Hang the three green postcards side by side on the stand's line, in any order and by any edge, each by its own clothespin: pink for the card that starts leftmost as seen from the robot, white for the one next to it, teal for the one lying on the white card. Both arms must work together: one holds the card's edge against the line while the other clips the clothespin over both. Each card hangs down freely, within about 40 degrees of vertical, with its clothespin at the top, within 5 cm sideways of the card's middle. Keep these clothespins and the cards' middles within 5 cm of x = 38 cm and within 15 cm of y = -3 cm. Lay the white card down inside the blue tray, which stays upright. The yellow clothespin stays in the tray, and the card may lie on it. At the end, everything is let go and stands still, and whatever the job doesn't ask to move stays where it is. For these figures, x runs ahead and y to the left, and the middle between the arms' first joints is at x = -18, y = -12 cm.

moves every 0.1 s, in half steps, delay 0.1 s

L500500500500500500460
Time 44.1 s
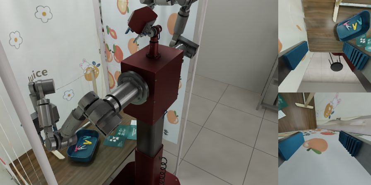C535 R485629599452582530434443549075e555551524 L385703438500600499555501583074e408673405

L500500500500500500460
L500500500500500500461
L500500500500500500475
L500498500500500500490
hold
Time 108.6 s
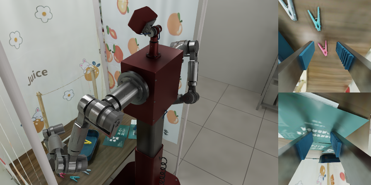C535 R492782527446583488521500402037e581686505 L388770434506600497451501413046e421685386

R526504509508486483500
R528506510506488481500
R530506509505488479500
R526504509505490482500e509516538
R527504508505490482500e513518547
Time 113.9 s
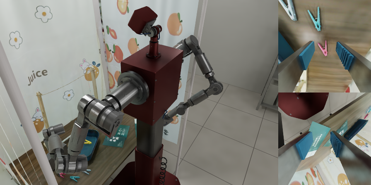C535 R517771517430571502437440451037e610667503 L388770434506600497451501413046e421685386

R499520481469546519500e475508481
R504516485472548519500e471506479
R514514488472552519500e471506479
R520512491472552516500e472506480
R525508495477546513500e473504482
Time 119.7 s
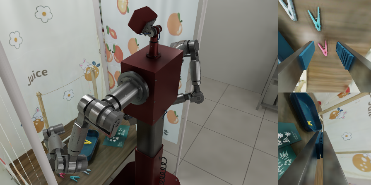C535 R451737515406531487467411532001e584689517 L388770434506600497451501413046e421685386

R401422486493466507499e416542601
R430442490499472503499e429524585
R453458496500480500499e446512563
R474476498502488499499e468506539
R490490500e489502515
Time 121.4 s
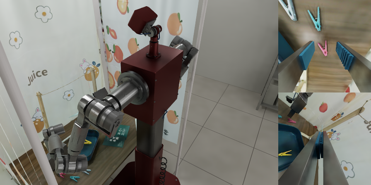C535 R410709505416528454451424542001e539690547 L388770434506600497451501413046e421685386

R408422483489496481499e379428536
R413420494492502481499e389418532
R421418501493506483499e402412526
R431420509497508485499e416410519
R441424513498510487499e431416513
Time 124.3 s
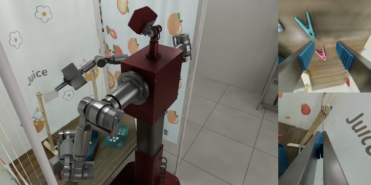C535 R376676510421543458439442554001e499651557 L393774430482598492439482423046e431689379

L534496511504516517500e539510471
L523494509505510511500e525506480
L509498503e510502490
hold
hold
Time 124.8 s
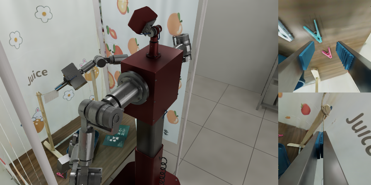C535 R376676510421543458439442554001e499651557 L398773432473596496435479427046e438691374

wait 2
L500502500501498502500e503502501
L499506498503492505500e513504498
L500510500507486510500e527508494
L502512499512480514500e543510488
L503514498517478518500e555510482
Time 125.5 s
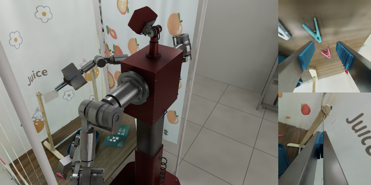C535 R376676510421543458439442554001e499651557 L398774432467594498444479420046e443692372

L509514496519476521500e563510479
L517510496519476521500e570506479
L521506495521478520500e573504479
L528502495522482519500e576498477
L534500496521484517500e574494476
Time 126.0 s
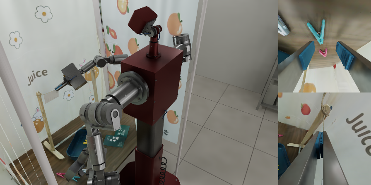C535 R376676510421543458439442554001e499651557 L401776431449586507466488407046e460693367

L537498497519488514500e567492481
L536496500517492510500e559490484
L535496498514494507500e550488485
L529496500511496505500e538490489
L519498499507498503500e523494494
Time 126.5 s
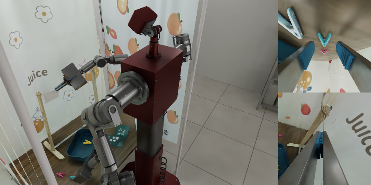C535 R376676510421543458439442554001e499651557 L410775431441579515474499403046e474692363

L508498502e509498499
hold
hold
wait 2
L491508501
L483518504
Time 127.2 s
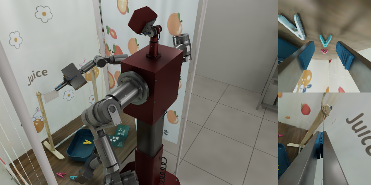C535 R376676510421543458439442554001e499651557 L410776431441579516474500403046e475691363

L479518505
L479518505500502500500
L479520505
L483518504
L489516505
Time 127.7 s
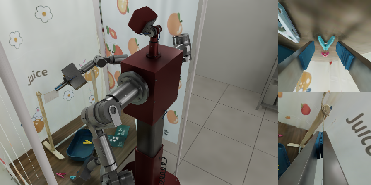C535 R376676510421543458439442554001e499651557 L406781432441579516474500404046e472693365

L495510503500502500464
L498502501500502500464
L500500500500500500484
L500500500500500500495
L500500500500500500495
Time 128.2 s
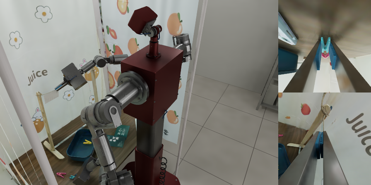C535 R376676510421543458439442554001e499651557 L405782433441579517473500404015e471693366

L500500500500500500495
L500496500500500500505
L500490500
L500474500
L501460497
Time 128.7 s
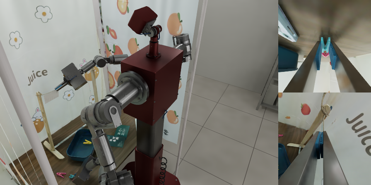C535 R376676510421543458439442554001e499651557 L404779433441579517473500404015e471693365

L502444499
L502434499
L502462499
L502492499
hold
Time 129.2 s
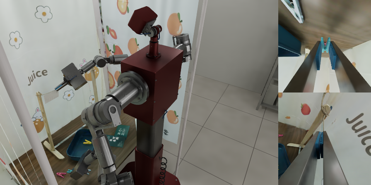C535 R376676510421543458439442554001e499651557 L404768433440579517473501404015e471691362

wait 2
L497498499500496500500e498502504
L485496503503490498500e490506510
L472492509508482494500e477510516
L460486515512476492500e463512523
L453478523515470490500e451514531
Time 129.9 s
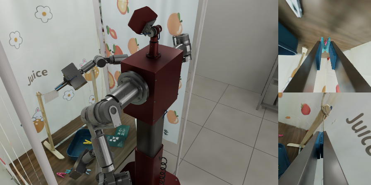C535 R376676510421543458439442554001e499651557 L399767434442580513485506401015e466693365

L450474529518464488500e444514538
L452468535520462484500e436512544
L457460544521464481500e426506548
L464454551520464479500e421502551
L472446555520466476500e417494556
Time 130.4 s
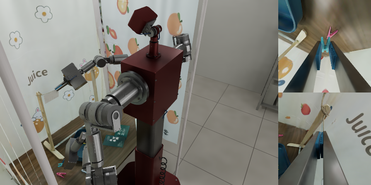C535 R376676510421543458439442554001e499651557 L388758443452587510522523405015e449695377

L481438557519470475500e416488555
L489430556515476475500e416480555
L498422554513480477500e419474555
L504420548509484477500e424468552
L508420540505490479500e429464548
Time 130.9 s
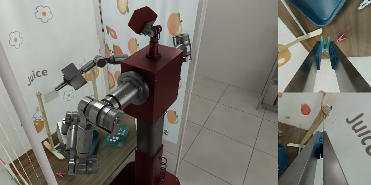C535 R376676510421543458439442554001e499651557 L387740457471595513548526416014e429690390

L511420531503494483500e436462541
L512426521503496486500e446462534
L512434514500498490500e454464529
L510446508497498492500e464468525
L508460504498500494500e475476520
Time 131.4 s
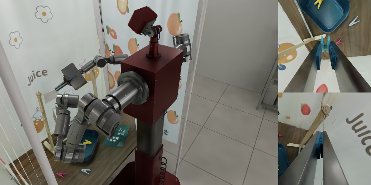C535 R376676510421543458439442554001e499651557 L390722462482598512555520419014e416681399

L504476502e487486509
L501492502e495494503
hold
hold
hold
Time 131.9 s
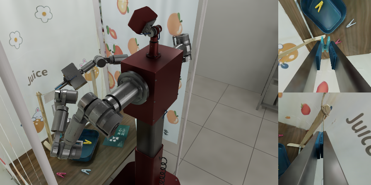C535 R376676510421543458439442554001e499651557 L391719463484598513554520418014e412678401

hold
L498496504e498498504
L490488514505500494500e493492507
L480474528513500487500e485484510
L474456544521502481500e481476515
L471436561530502477500e477472520
L470414574541502475500e477468520
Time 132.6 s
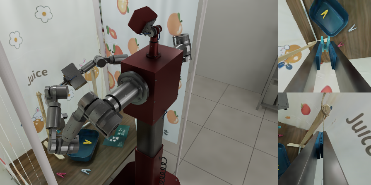C535 R376676510421543458439442554001e499651557 L386711471497597526556523421014e409674404

L471390582551506475500e477464520
L471370582556506476500e477464520
L475354577560506478500e480464521
L477348566561506483500e485468520
L481356550554506487500e488472518
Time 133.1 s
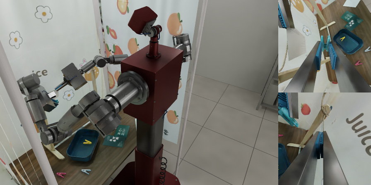C535 R376676510421543458439442554001e499651557 L379677491518570569559549436014e404666409

L484382533543504492500e490476514
L490428517527502496500e495486506
L496472505511502498500e497494502
L498494501
hold
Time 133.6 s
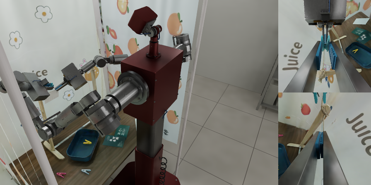C535 R376676510421543458439442554001e499651557 L377660496522553582560559446014e402662411

hold
hold
L496508505e502502499
L485526513e502502499
L481530515e500502500
L490516507e500502500
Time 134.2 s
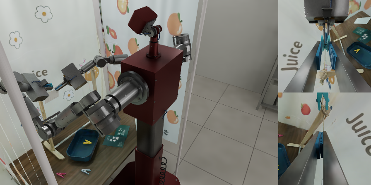C535 R376676510421543458439442554001e499651557 L374663498522552582560559446014e402662411

L497504502
hold
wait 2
L497508502e502502499
L488524508e502504499
L485528510e502502499
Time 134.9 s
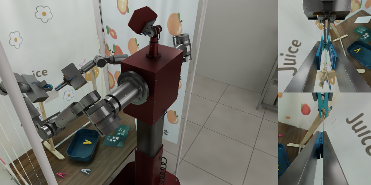C535 R376676510421543458439442554001e499651557 L373666499522552582560559446014e402662411

L492514506e500502500
hold
hold
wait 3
L498502501
L497504502
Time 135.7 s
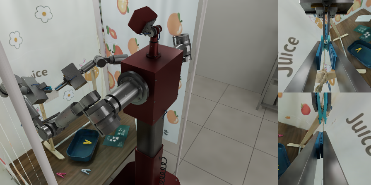C535 R376676510421543458439442554001e499651557 L372668499522553582560559446014e402662411

L497504502
L498504501
L498504501
L497504502
L498504504
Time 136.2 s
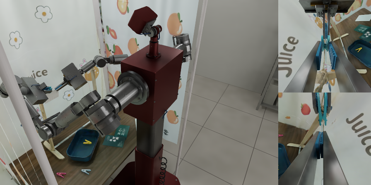C535 R376676510421543458439442554001e499651557 L371670500522553582560559446014e402662411

L499504503
L498504501
L497504502
L497504502
L498504501
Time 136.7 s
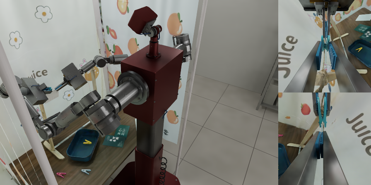C535 R376676510421543458439442554001e499651557 L371671500522553582560559446014e402662411

L498504501
L497504502
L497502502
L498504501
L497504502
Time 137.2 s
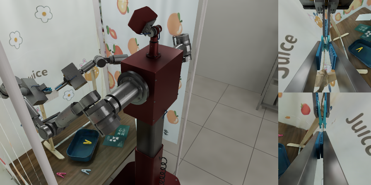C535 R375676510420543458439442554001e499651557 L370671501522553582560559446014e402662412

L497504502
L497504502
L498504501
L498504501
L497504502
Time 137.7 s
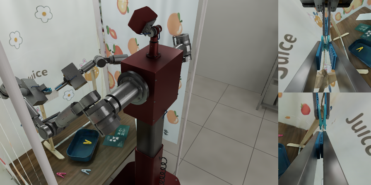C535 R375676510420543458439442554001e499651557 L369672501522553582560559446014e402662412

L497502502
L498504501
L497504502
L497504502
L497504502
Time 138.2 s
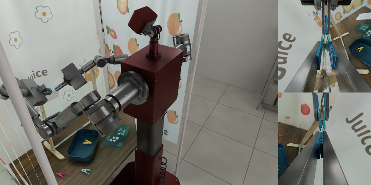C535 R375676511420543458439442554001e499651557 L369673502522553582560559446014e402662412

L497504502
L500500500
L500500500
hold
hold
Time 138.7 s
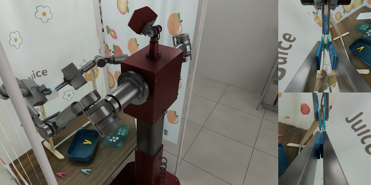C535 R375676511420543458440442554001e499651557 L369674502522552582560559446014e402661412

hold
R500502500
L500502500
hold
R500502500 L500502500
R500504500 L500504500
hold
R500502500 L500504500
R500504500 L500504500
R500500500 L500500500
R500500500
hold
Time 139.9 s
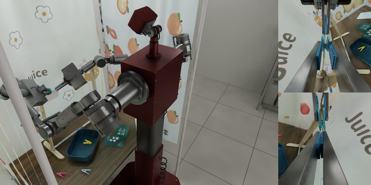C535 R375676511420543458440441554001e499651557 L368674502522552582560560446014e402662412

hold
L500500500500500500532
L500500500500500500532
L500500500500500500514
hold
hold
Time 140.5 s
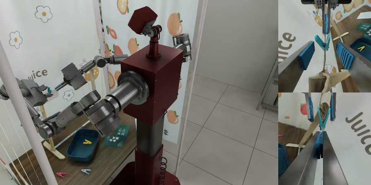C535 R375676511420543458440442555001e499651557 L368674502522552582560559446046e402662412

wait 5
R500500500500500500536
R500500500500500500536
R500500500500500500518
hold
hold
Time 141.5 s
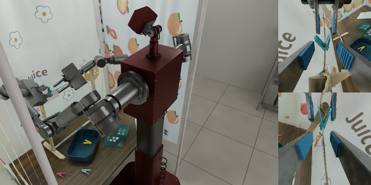C535 R375676511420543458440441554036e499652558 L368674502522552582560559446046e402661412

hold
R507506507 L498498501
R515510514 L498498504
R516514520 L498498504
R517516522 L497496502
R518516519 L497496502
R518514519 L497496502
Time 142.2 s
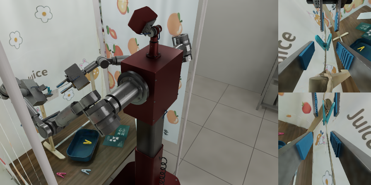C535 R380679514421543457439441554036e502655562 L368674503522553582560559446046e402660413

R508508512 L493490507
R501504504 L489482512
L491484508
L491492508494500492500
L490498510487500485500
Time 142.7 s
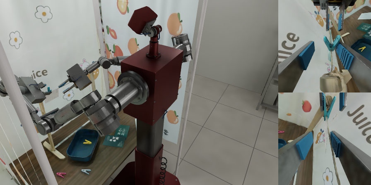C535 R381680516420543458440441554036e503657564 L366672504524554581562556445046e399655415

L490496510485500481500
L490498510485498481500
R505484497 L500484500490500490500
R510468493 L513474491495500496500
R520458486 L534462475
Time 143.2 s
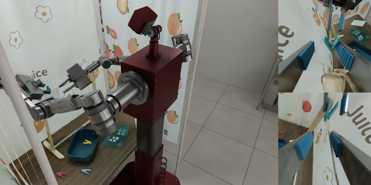C535 R382678515421544457439442554036e504657565 L366669506530559575568542440046e396644419

R526454482 L549450462
R516474492 L528472474
R503492498 L507496493
L500502500
hold
